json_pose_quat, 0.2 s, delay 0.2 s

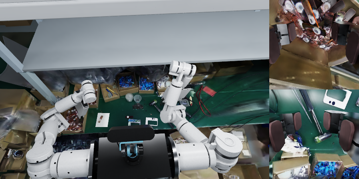R 413 -268 138, -2 18 -98, -10 98 18, 57. L 403 466 61, -11 45 -89, -88 -46 -12, 85. Camera -101 -11 1277, 52 -2 -86, -6 -100 -2
{"right": {"position": [0.413, -0.268, 0.138], "rotation": [0.007, 0.053, -0.994, -0.091], "gripper": 0.057}, "left": {"position": [0.403, 0.466, 0.061], "rotation": [0.172, -0.838, 0.491, 0.166], "gripper": 0.085}}

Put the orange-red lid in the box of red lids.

{"right": {"position": [0.414, -0.268, 0.138]}, "left": {"position": [0.402, 0.465, 0.083], "rotation": [0.172, -0.837, 0.491, 0.166], "gripper": 0.049}}
